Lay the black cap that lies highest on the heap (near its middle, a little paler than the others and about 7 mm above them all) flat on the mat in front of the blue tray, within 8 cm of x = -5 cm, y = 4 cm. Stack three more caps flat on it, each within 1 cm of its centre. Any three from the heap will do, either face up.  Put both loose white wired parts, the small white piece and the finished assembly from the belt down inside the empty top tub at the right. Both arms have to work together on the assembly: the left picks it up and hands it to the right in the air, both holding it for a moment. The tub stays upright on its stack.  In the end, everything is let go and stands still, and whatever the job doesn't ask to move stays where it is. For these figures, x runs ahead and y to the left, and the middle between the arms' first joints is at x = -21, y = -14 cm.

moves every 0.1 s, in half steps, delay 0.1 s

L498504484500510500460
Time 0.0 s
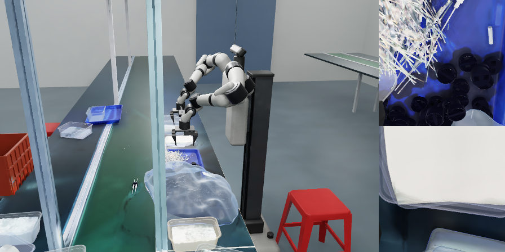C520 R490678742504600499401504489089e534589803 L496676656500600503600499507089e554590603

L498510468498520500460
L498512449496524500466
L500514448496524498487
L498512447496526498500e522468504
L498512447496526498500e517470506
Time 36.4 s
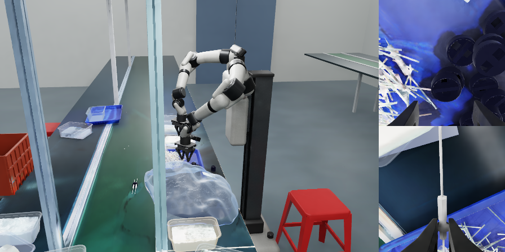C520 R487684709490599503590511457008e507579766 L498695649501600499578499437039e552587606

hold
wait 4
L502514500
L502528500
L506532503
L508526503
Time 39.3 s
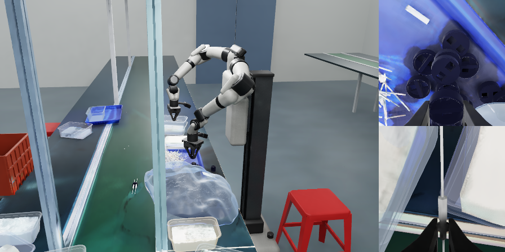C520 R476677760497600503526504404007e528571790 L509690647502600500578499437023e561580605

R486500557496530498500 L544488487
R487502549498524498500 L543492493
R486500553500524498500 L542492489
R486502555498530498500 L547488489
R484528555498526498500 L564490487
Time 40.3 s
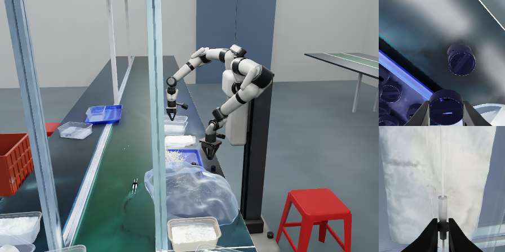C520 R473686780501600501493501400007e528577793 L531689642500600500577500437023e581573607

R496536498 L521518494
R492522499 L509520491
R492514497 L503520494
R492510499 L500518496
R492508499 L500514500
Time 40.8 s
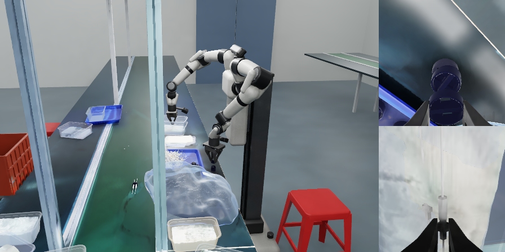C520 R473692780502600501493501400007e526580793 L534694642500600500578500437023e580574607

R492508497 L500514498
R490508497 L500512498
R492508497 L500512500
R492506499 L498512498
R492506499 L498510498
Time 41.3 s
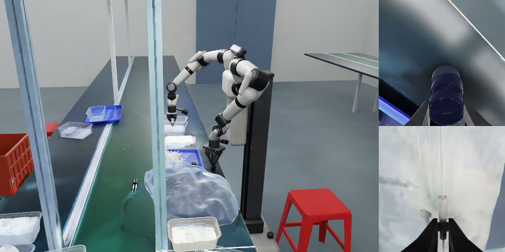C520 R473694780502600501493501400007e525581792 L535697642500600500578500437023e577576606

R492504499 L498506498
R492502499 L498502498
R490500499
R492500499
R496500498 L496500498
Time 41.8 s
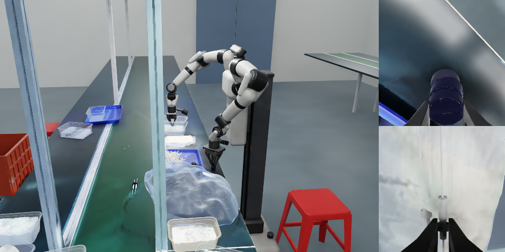C520 R473694780501600501493501400007e525582792 L535698642500600500578500437023e576577606

L498502498
hold
hold
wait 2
L500504500
L502508500
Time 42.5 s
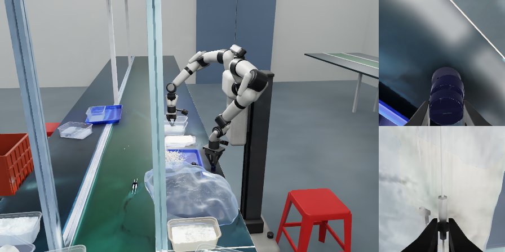C520 R472694780501600501494501400007e525582792 L534698642500600500578500437023e576577606

L502508500
L500506500
R500500500500500500514 L500504500500500500517
R500500500500500500513 L500500500500500500517
R500500500500500500509 L500500500500500500511
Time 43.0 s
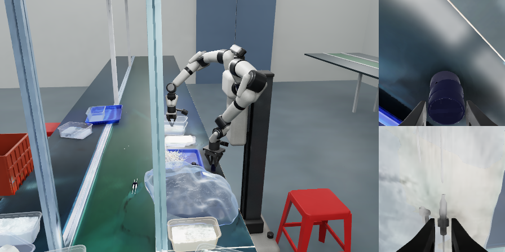C520 R472694780501600501494501400011e525582792 L535699642500600500578500437029e575578605

hold
hold
hold
R500480500 L500478500
R500458500 L500456500
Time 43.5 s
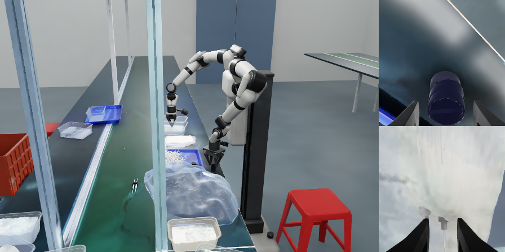C520 R472694780501600501494501400019e525581792 L535699642500600500578500437039e576577606

R500432500 L498444498
R501422508 L498444498
R501442508 L500466498
R503468506 L498486500
R508484503 L502496500
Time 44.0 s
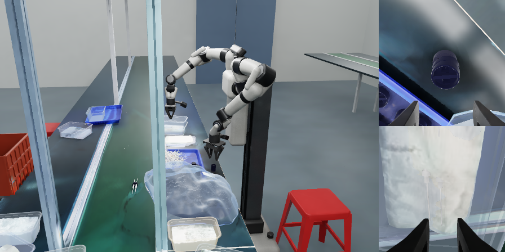C520 R471680779500600501494501400019e529575793 L534689641499600500578501437039e585572608

R508486503 L502496500
R506486505 L502496502
R508486505
R508488503
R506488503
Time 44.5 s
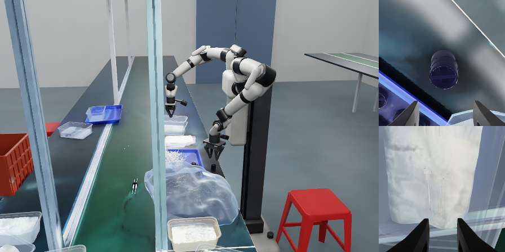C520 R471678779500600501494501400019e530573793 L535689641499600499578500437039e585572609

R506492503
R506494505
R508496505
R506496505
R506498503
R506498503
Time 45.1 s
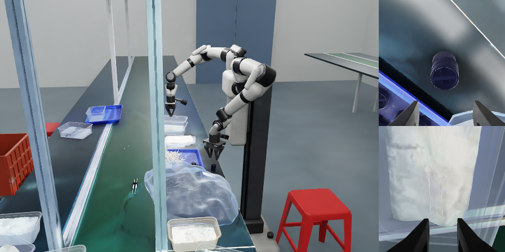C520 R471676779500600501494501400019e531573793 L535689641500600500578500437039e585572609

R506498503
R504500502
hold
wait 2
R509502477500508500500 L479496488500494502500
R515502455500514500500 L460492477500490502500
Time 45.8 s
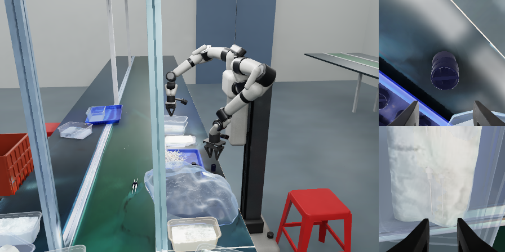C520 R472676779501600501493501400019e531572793 L535689642500600500578500438039e585572608

R519502442500516502500 L440488463500488504500
R516502447500516502500 L440490459500486504500
R512500463500512500500 L457494469500488504500
R512502465502512500500 L459494471500488502500
R515504457502514502500 L445492466500486504500
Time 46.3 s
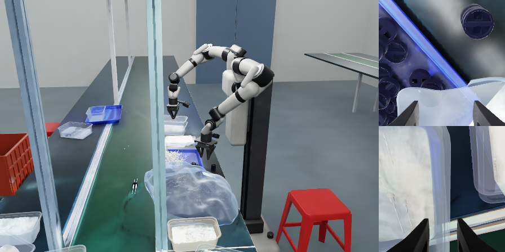C520 R476676767501600500481500402019e533571793 L523686635497600501584503445039e582572608

R517504458500512500500 L447492466498490504500
R512502463500512500500 L455494471500488502500
R513504459500514502500 L450494464502484502500
R517504456500512500500 L446492464500486504500
R517506456500514500500 L449494466500488502500
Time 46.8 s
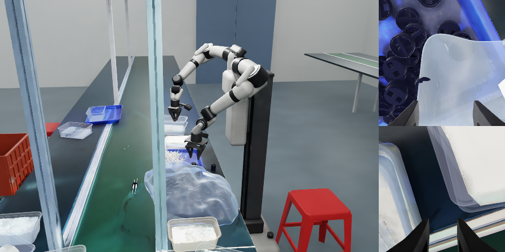C520 R479677757500600500469500405019e534570793 L509682628493600501589506456039e577572607

R516506449502516500500 L447496468502486502500
R518506450500512500500 L449494466500486504500
R518508450500512500500 L453496469500486502500
R520508446500516500500 L447496466502484502500
R520508450500512498500 L451494466500488504500
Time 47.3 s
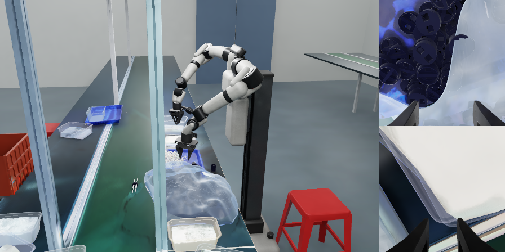C520 R483678744500600501455501411019e532570792 L495679620490600501594510467039e570574605

R520510450500512498500 L453498473500488502500
R520512446502518500500 L447502472500484500500
R521508452500510500500 L455500475500488502500
R522510450500510498500e477520491 L456506481500488502500
R520512444500518500500e467526486 L446512478502484502500
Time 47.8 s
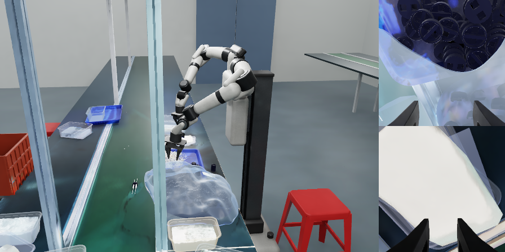C520 R488680731500600501444501417019e527572788 L482677613487599500597513477039e563577605

R519508454498510500500 L457510485500490502500
R520506448498508500500 L457512489500490502500
R515506439498518500500 L445518484500484502500
R525508422498518500500 L431522486502482504500
R529510421498516500500 L434524497502486504500
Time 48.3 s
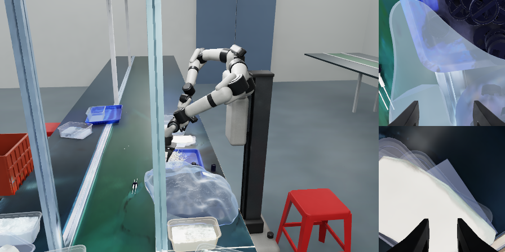C520 R492681722501600502433503426019e521576785 L470679609485599499598515487039e555582605

R524510426498516502500 L440532497502486502500
R522508428496516502500 L444534498502486502500
R522508430496514500500 L446532500500486502500
R522506432498514500500 L448530500500486500500
R521506434498514502500 L449532502502486502500
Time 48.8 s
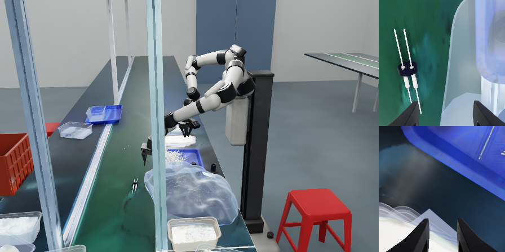C520 R499684703502600502421503439019e509587774 L452684609481598499598519500039e542592608

R519508438498516502500 L452534501500486502500
R517510439498516502500 L460540502498490502500
R517508441498514502500 L465540506
R519506442498514502500 L471544509
R517506441498514502500 L477548508
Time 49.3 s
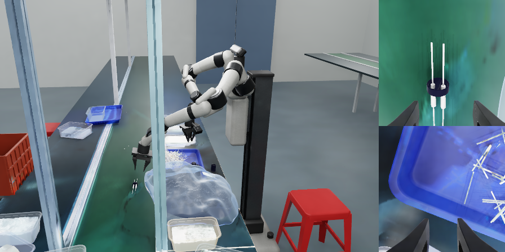C520 R504685690502600502413502451019e502600762 L441691610479598497597521508039e533600613

R517508441498514502500 L489534509
R517506441498514500500 L500518504
R518506444498514500500 L501506494
R516504443498516502500 L501504490
R518506444498516502500 L501504490
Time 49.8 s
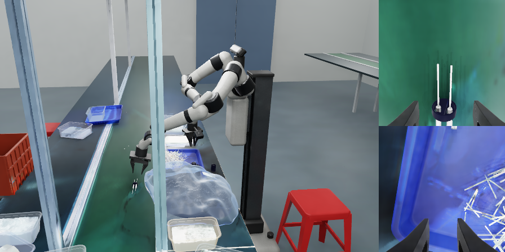C520 R508687677502600501407502463019e500612749 L438695613479598498598521508039e529605616

R519506442498514502500 L501504490
R506502462500508502500 L503504494
R503508470498506502500 L502502496
R503514472500506502500
R505518474500506502500
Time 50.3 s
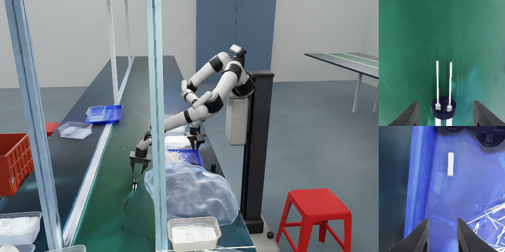C520 R511690667502600501404502472019e501617738 L439696612479598498598521508039e529605616

R505512476
R502516486
R497514492e498484484
R501514492e498476484
R493508493
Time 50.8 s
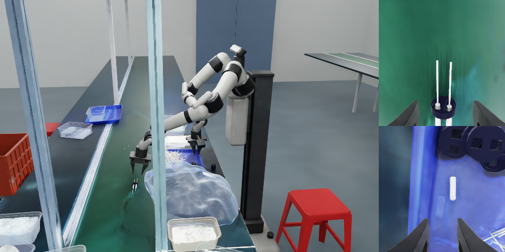C520 R513693664504600500403504474019e502619734 L439696612480598497598521508039e529605616

R493506491
R499508494
R499510494e500476484
R498508496e498468484
R490498497
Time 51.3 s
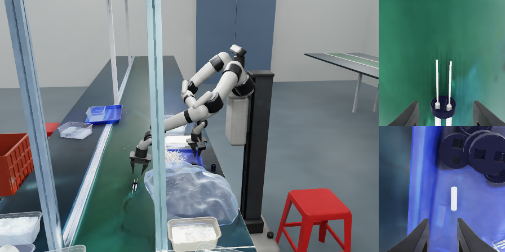C520 R513696663504600500403504474019e502616731 L439696611480598497598521508039e529605616

R492498495
R496500498
R496500500
hold
hold
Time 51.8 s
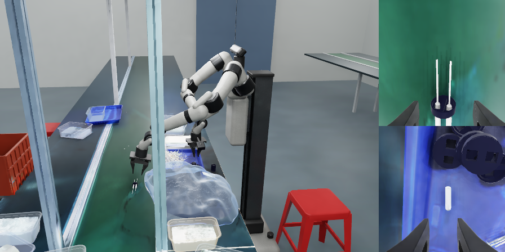C520 R512696662502600500403502474019e502613730 L439696611480598497598521508039e529605616

hold
hold
R498518500
R496536500
R494542497 L494520501500500500495
R498538496500498498500e504494482 L490540503502502500495
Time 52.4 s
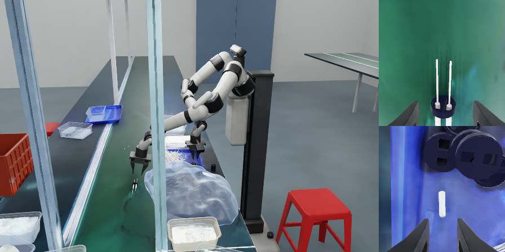C520 R511700662500600501403500474019e502614729 L439696611480598497597521508038e529605616

R502526496e504488484 L491550511502502500495
R500510498 L490548519
R502508496 L488534517
R504512500 L487524511
R504508498500500498495 L491512509502502500495
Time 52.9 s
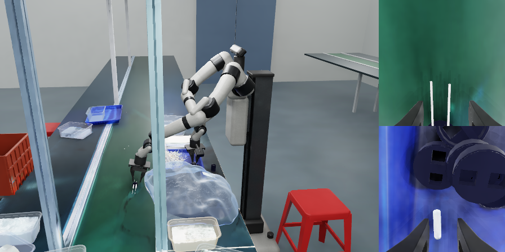C520 R510706662500600501404500473019e503613727 L437706610480598496598520508032e526612620

R504504496498500498495 L495504511504502500495
R506504499498500498493 L495498509504502500493
R508504499498500496494 L497498506502502500493
R508504499498500496495 L499500506502502500493
R510504499500500496495 L499502508502502500493
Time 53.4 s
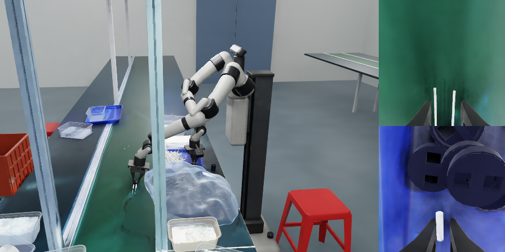C520 R509706662499600500404500473008e503613726 L436707611480598497598520508020e525613621

R508502501500500496495 L499502506500502500493
R510504503 L500500504500500500494
R510504503 L500500504500500500495
R510502501 L500500502500500500495
R510504501500500496506 L500500500500500500495
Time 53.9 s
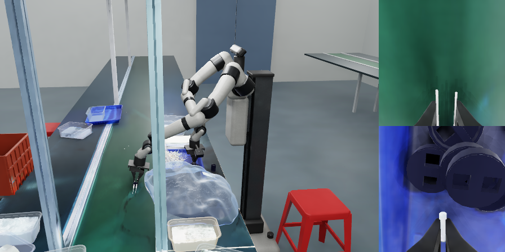C520 R509706661499600500404499473003e503613726 L436707611480598497598520508013e525613621

R510478501 L500484500500500500506
R510452503 L500468500
R502432500 L498450498
R486430500e491446505 L497438490
R486460502e496454498 L499450490
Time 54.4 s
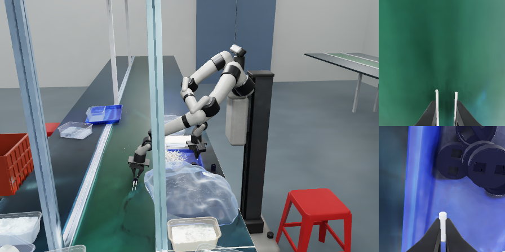C520 R513697662504600501404504473003e502610728 L436701613480598498598521507013e526610619

R484482498 L501470494
R492494497 L504486496
R494496497 L504488496
R494496497 L502484496
R494496497e501478492 L502484496
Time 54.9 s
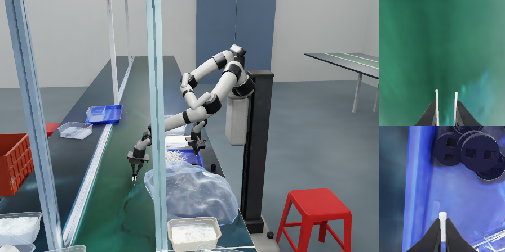C520 R512694662503600501404503473003e501605727 L436696612479598498598521507013e527606618

R496498500e503476490 L502486498
R490500503 L502488498
L502492496
L502494496
L502496498
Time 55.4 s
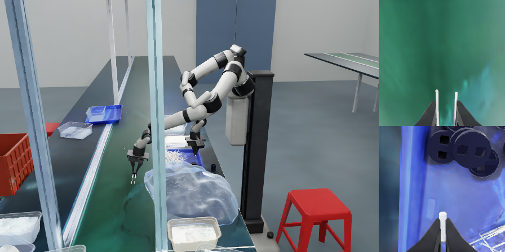C520 R511693662502600500404502474003e501602727 L436694612479598498597521507013e528605617

L502496498
L502496498
L502496498
hold
hold
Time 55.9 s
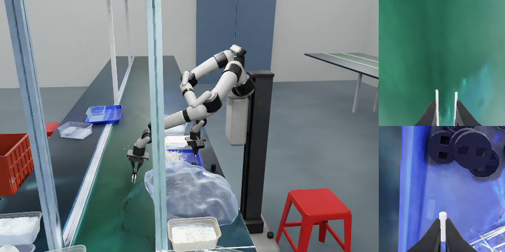C520 R511693662502600500404502473003e501602727 L436693612479598498598521507013e528605617

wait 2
R494496517500492500504 L500500500500500500504
R488494537500486500500
R480492554502482500500
R471492561502482502500
R473488561500480502500
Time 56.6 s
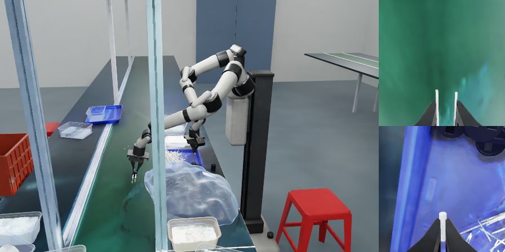C520 R509692668502600500407502463003e501595732 L436693612480598498598521507013e528605617

R473486563500480500500
R470486571502478500500
R468486573502476502500
R472484573502476500500 L502480504
R472484571502476500500 L503458508
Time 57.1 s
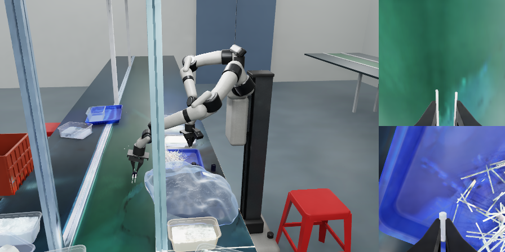C520 R503690683501600500416501446003e503581742 L436693612480598498598521507013e528605617

R479488548500486502500e514472540 L500462504
R481488548500486500500e515476542 L500454502
R483488559500478498500 L507448509
R482490556502484500500 L505454509
R478488552502486502500 L499444506
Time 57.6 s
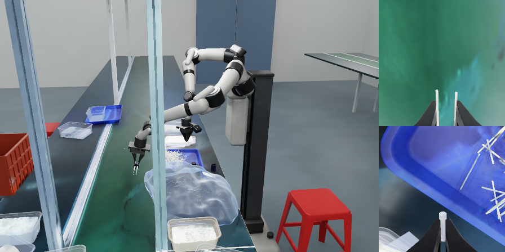C520 R497687699501600500427501431003e508571753 L437682615480598498598520507013e531597614

R482488556502478500500 L507440509
R481488558502482500500 L505444509
R478488556502484500500e523488549 L501438512
R476488556502480500500e524492553 L508436519
R479490558500484500500 L506438521
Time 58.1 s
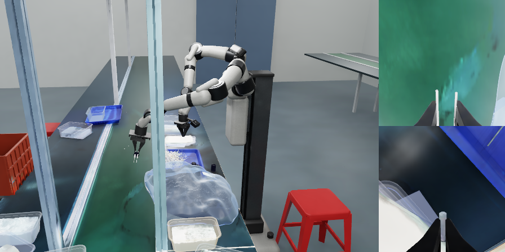C520 R493685711501600500441501419003e514565762 L439668618480598498598520508013e535589613

R479490562500482500500 L500450522501504506500
R472486571502478502500 L503464525503506508500
R473488557504484502500e523500545 L504480519501506508500
R476488556502482502500e523506549 L498482520502510514500
R479490560500478500500 L497480526504516521500
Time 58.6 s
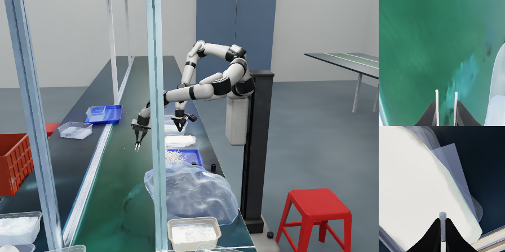C520 R488682726501600501456501410003e520563771 L440658624476597500597524503013e539584611

R477492560502484500500 L499484524504514519500
R475490562502482502500e520508536 L499486528504514519500
R475488562500476502500e522510541 L498484538506520523500
R475490560500484502500 L498488538506518519500
R477492558500484500500 L498490536504516519500
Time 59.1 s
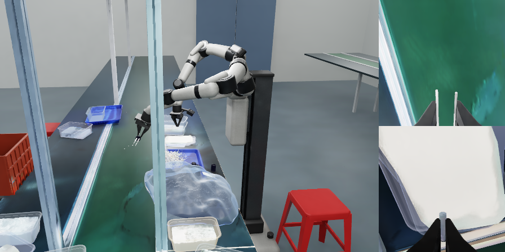C520 R483680741501600502474502403003e525564780 L440654633461592509591540491013e544582609

R475490560500478500500 L499490544505520525500
R476492552500484502500e511512525 L502496538504518519500
R478492550500484502500e511514527 L502498534504518519500
R483496561500480500500 L499492542505522525500
R482498552502486502500 L504498537504516517500
